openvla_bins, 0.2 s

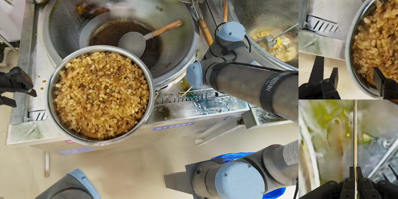R 236 -94 853, -10 40 91, 70 68 -22, 5. L -337 -4 477, 12 30 95, 89 -46 4, 54. Camera 755, 10 -40 -91

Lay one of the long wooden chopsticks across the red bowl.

127 125 119 128 128 128 0 128 128 128 128 128 128 160
